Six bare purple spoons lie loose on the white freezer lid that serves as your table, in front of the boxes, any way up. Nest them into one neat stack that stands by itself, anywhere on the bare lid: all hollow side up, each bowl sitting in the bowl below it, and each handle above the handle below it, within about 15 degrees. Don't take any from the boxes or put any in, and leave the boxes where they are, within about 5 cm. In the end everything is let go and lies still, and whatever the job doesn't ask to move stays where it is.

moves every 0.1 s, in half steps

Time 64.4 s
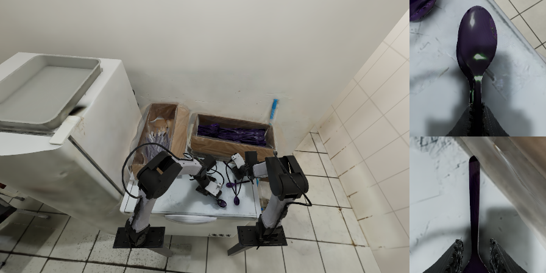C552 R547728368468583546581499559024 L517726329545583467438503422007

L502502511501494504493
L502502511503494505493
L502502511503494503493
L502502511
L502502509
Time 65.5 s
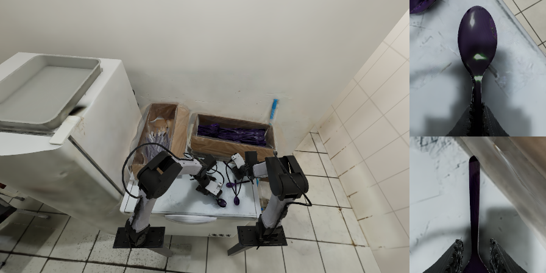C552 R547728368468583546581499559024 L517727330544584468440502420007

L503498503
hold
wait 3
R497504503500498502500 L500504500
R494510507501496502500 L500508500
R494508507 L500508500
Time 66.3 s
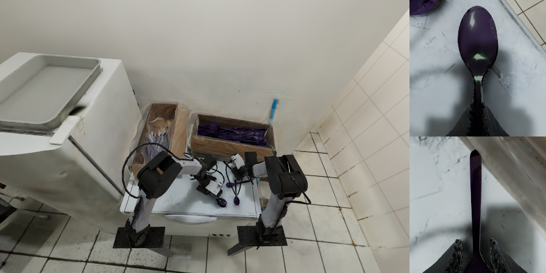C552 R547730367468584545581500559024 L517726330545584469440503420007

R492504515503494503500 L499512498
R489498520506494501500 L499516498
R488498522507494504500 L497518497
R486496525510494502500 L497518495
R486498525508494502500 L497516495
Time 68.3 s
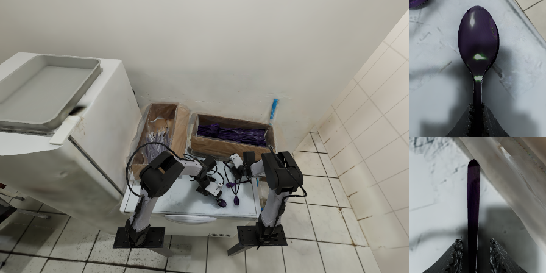C552 R546732371466582546580499561016 L517730330545584469440502420009

R500498500500498500476 L500500500500502500517
R500498500500498500493 L500498500500500500514
R500498500500500500494 L501496502
R500498500500500498494 L501496502
R500498500500500498494 L502496500
R500488500 L501488502
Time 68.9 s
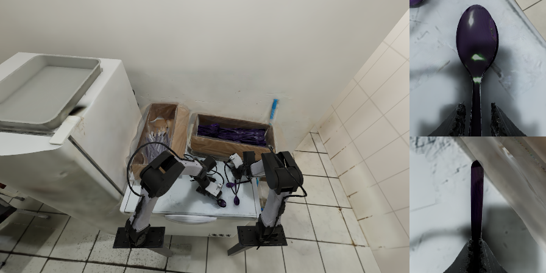C552 R545732370466582545579500561006 L517730330545584469440502420023

R502476500 L501480502
R501474496502490500494 L502462500
R502472492502480499494 L503444503
R501470494504470501494 L505444505
R501470496506466501494 L512446511505500495500
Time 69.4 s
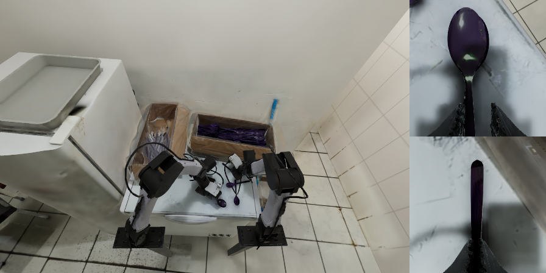C552 R545731368462584539573501568006 L516728329543584467440499420023

R503468497508466502494 L512456511505500495500
R500470492506464501494 L510464511505500495500
R500452492506474501494 L510468509505500495500
R501432496506484501494 L512466511506500493500
R499420494506492501494 L509454513505500495500
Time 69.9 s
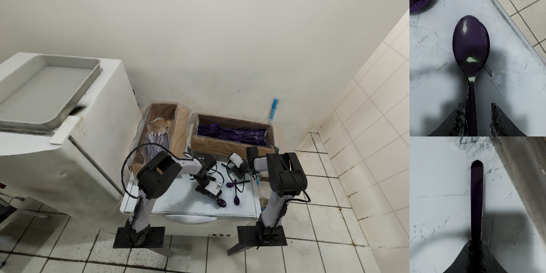C552 R544726367456583534561501579006 L516725329543584467440500420023

R498418493505496503494 L504444509
R483428469 L482440506
R470438447498498501494 L462438503
R460446435 L450442504
R454468417492504500495 L436448509
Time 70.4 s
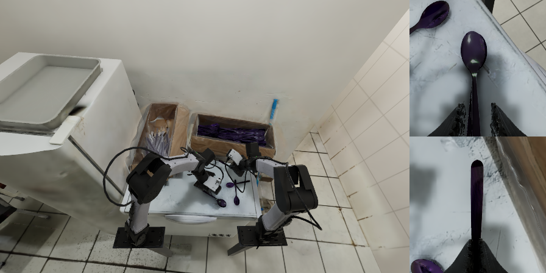C552 R538711363452580535556497582006 L513713330545584469440503420023

R460490410488508497495 L429454512
R464500411488512497494 L426458507
R466504418491514496494 L423462504
R467506424493516496494 L421466501496504501500
R468508428495516497494 L420470499494504501500
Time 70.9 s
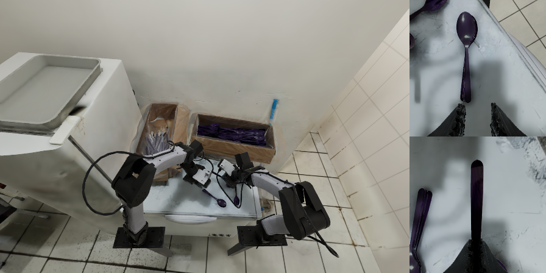C552 R527710345452583529554501584006 L500703334545584471441504420023

R471512433497518497495 L427478497494504501500
R470514437499518498495 L434480492494504501500
R469514443500520498495 L443484490494504501500
R466518453504520499495 L460490488494504501500
R470518464506522501495 L474498489494504501500
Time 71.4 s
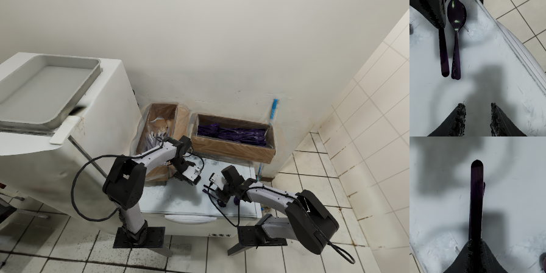C552 R517715328455586524552504585006 L491699335545584470440504420023

R475518475508522502495 L484502490494502501500
R481512487509522504495 L489504493
R489506502509520504495 L491504494
R496512507509520504495 L491504496
R500518510508518502495 L493504496
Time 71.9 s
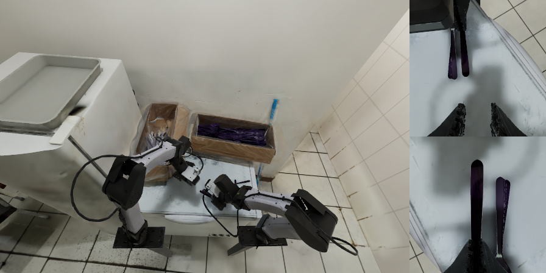C552 R513717322455586526555504583006 L490698335545584469439503421023

R501524506508514502495 L495504495
R500520508508514502495 L498504493
R500516510507512504495 L499504494
R498514510507512504495 L499504494
R500516508507512504495 L499504496
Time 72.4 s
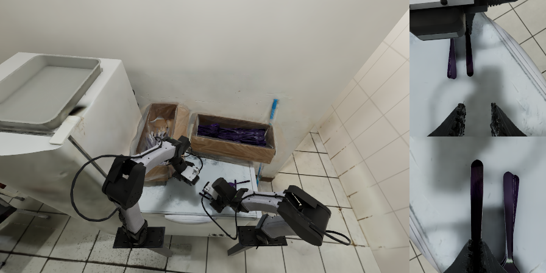C552 R512721321456586525556504583006 L489698335545584469439503421023

R501514506508512502495 L499504496
R502508511508512502495 L497506495
R503502513509512504495 L499504498
R506502516507512504495 L499504498
R507502514508510502495
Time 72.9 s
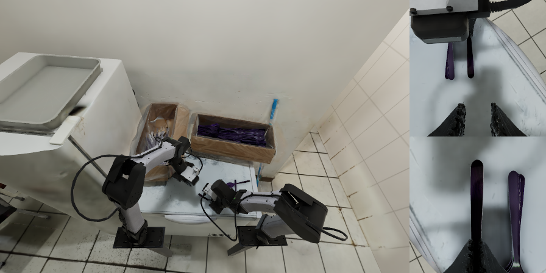C552 R511723320456586526557504582006 L489699334545584468439502421023

R507502512508510502495
R509502513508510502495
R508502510506508501495
R504498509504506501495
R498496508
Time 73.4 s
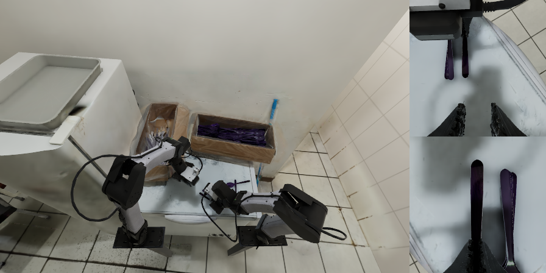C552 R512723321457585530560502580006 L489699334545583468439502421023

R499496504
hold
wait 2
R506500508
R513500515
R514500520500496500495
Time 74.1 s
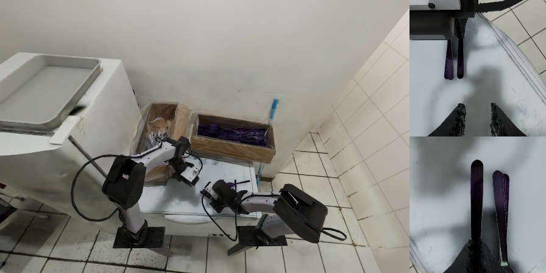C552 R513723323458585532562501578006 L489699334545583468439502421023

R514502518500494500495
R509502513500490502495
R506502510498488501495
R504502507498488501495
R502504507498488501495
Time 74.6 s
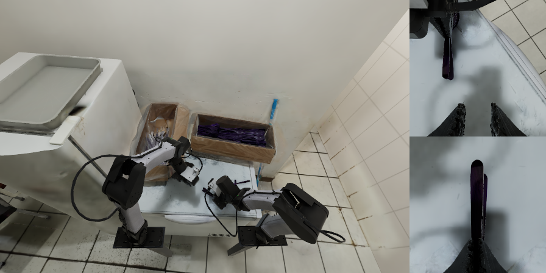C552 R516723327458585533563500578006 L489699334545583468439502421023

R501504504498488501495
R498502501498488501495
R492500498499488504495
R490498498499490504495
R492498498497492503495
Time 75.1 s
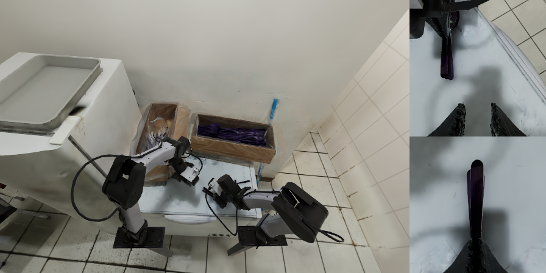C552 R517723328458585532561501579006 L489699334545583468439502421023

R495500497498492501495
R495500497498494501495
R494500499
R496498501
R497496503
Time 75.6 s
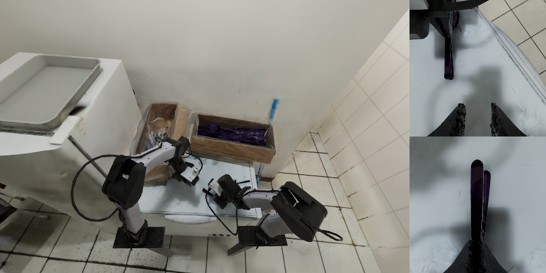C552 R517724327456585530559502581006 L489699334545583468439502421023

R497496505
R497496503
R497496503
hold
hold
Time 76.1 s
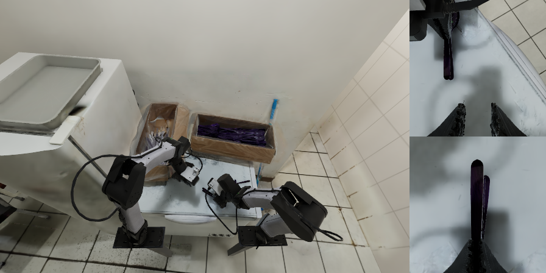C552 R516723328456584530559502581006 L489699334545583468439502421023

hold
R503502497
R502502499
R503508497
R505512497
R505516497
R502518499
R502516499
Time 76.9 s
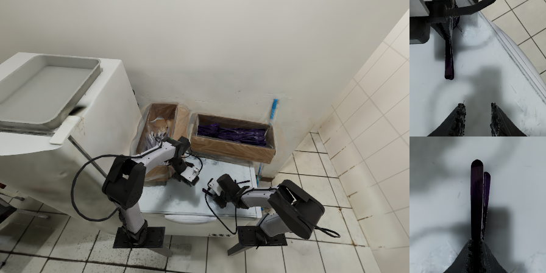C552 R516725328457585529559502581006 L489699334545583468439502421023

R502516499
R503512497
R505512495
R508510494
R508512492
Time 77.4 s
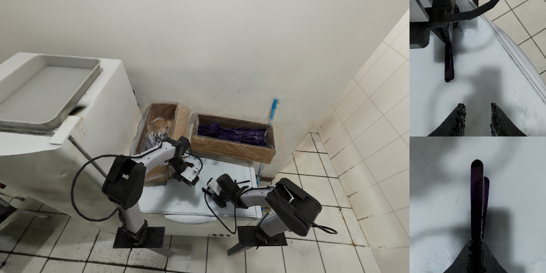C552 R515725329456584530559502581006 L489699334545583468439502421023

R509512490
R511512490
R508510492
R505504497
hold
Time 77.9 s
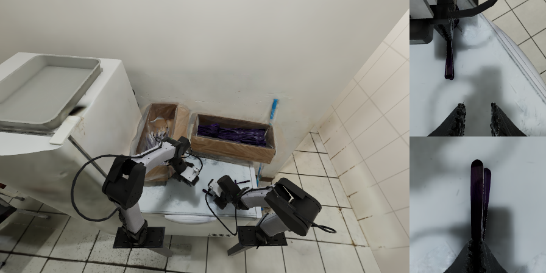C552 R516727327456585530559502581006 L489699334545583468439502421023

hold
hold
R500500500500500500519
R502500500500500500519
R500500500500500500514
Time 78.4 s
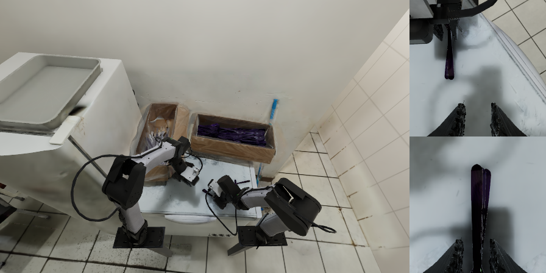C552 R516727327456585530559502581024 L489699334545583468439502421023

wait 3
R500492500
R500484500
R500466500
R500450500
R498440501
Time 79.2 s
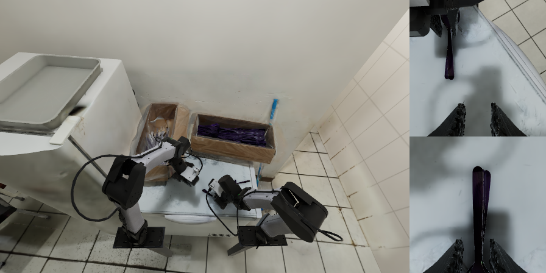C552 R517723327455584531559502581024 L489699334545583468439502421023

R497440503
R505444505497504497512
R515446506495506495512
R524454512495522495506
R531462516495538497500
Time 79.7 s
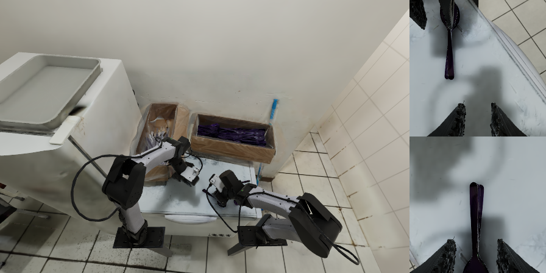C552 R517714329456584532562503578035 L489699334545583468439502421023

R537474517493550496500
R539478524495556497500
R536480529497560497500
R535478533498562500500
R535478535500564500500
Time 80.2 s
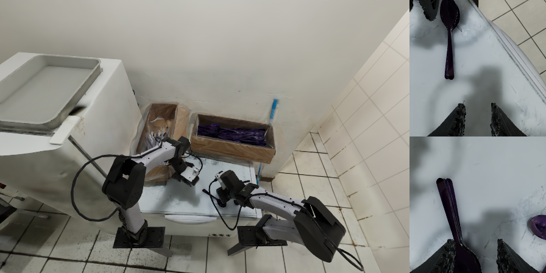C552 R524714332470586540584504554035 L489699334545583468439502421023

R535480533500564500500
R535484533500564498500
R536490531499562498500
R536494529497562495500
R537496525497562495500
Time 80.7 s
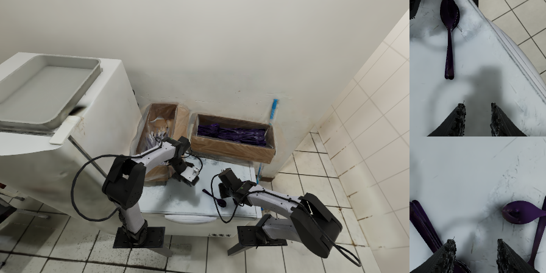C552 R529714337486587547598505521035 L489699334545583468439502421023

R539494526499562496500
R541496526499564496500
R543496527499564496500
R543498527499564496500
R545498525499564494500
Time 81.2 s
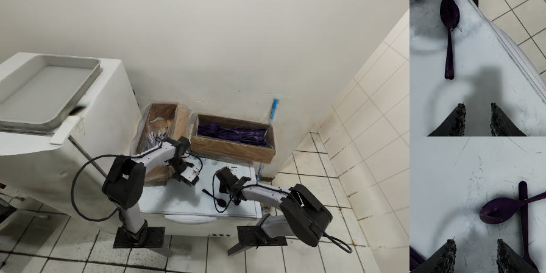C552 R534716341502589546599505487035 L489699334545583468439502421023

R546498523499564494500
R546500522498564491500
R549500520498564491500
R549502518498564491500
R552504515498564491500
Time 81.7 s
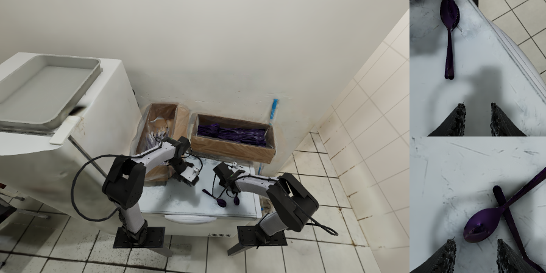C552 R539718346517590541588505452035 L489699334545583468439502421023

R551504512496564491500
R551506510497562489500
R549506510495562488500
R550508506495562488500
R550508504493562488500
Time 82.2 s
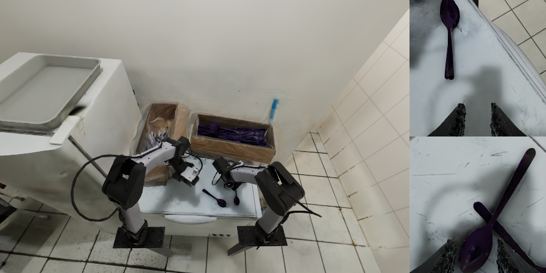C552 R545722350530591530565504424035 L489699334545583468439502421023

R549508500493558486500
R543502494493544486500
R540502489493538486500
R540500487491536486500
R540502489491536486500
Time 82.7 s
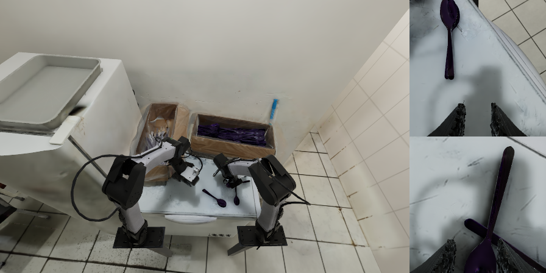C552 R549725352536591520543504410035 L489699334545583468439502421023

R536500488491530486500
R534500486489530485500
R532502485489530487500
R532502485489526487500
R529496480489518487500
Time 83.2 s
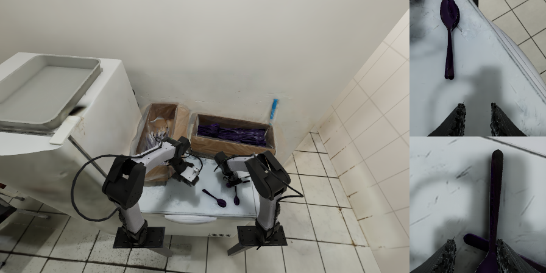C552 R551728353539591514527503404035 L489699334545583468439502421023

R524492477489512487500
R521490480489506487500
R519492480487504487500
R519492480487504487500
R519492480488502489500
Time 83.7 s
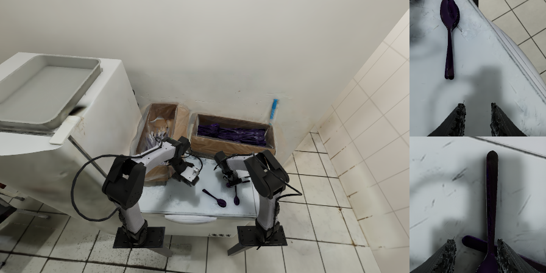C552 R551727352540591512524502403035 L489699334545583468439502421023

R521492480490502489500
R518494484492500492500
R513496489493500494500
R505496495
hold
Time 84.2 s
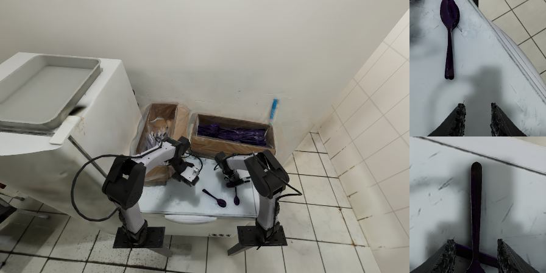C552 R554726350544589507523496403035 L489699334545583468439502421023

hold
hold
hold
R504510501501498504488
R508518500500498508488
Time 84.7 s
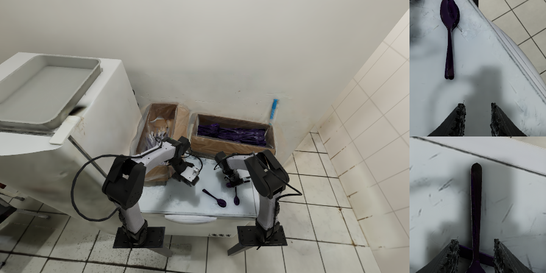C552 R554726350544589507523496403027 L489699334545583468439502421023

R508518500500498510494
R504522499500496510500
R498524500500494510500
R496528499501494513500
R494528499499494512500
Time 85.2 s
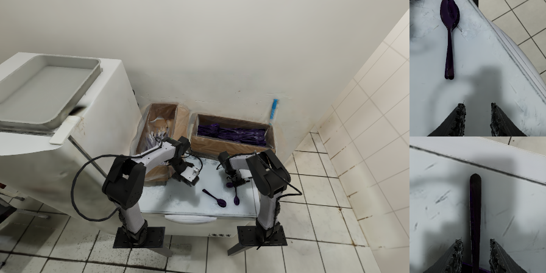C552 R557728351544590507522497403024 L489699334545583468439502421023

R495528497500496510500
R494530501500496510500
R492528498500496508500
R493524496498496508500
R491518496498496508500
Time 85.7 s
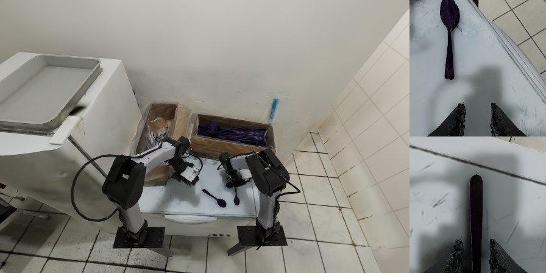C552 R558731351543590507522497402024 L489699334545583468439502421023

R491516496500494508500
R491514496500496508500
R491514494500496508500
R491510496498496508500
R492506500501498506500
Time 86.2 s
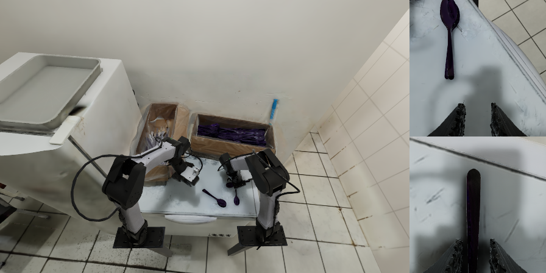C552 R557732350541591507524497403024 L489699334545583468439502421023

R496502501
hold
R498500500500500502476
R498500500500500502476
R502500492498500500493
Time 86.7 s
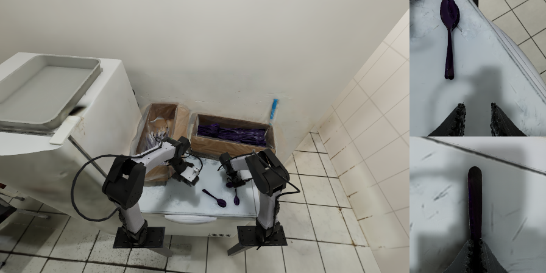C552 R557732352539591509524499403007 L489699334545583468439502421023

R502500492496500499494
R502500492496500499494
R502500492496500499494
R502486492
R502472492
R502456492
R501440496
R499428504502496499494 L500488500
